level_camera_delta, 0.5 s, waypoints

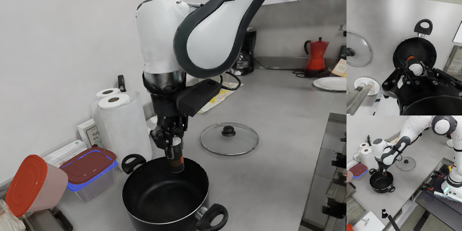R -38 318 430, -1 100 -1, -56 -1 -83, 41. Camera 529, -6 45 89, 99 13 0

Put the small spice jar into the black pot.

R469513496501504499460
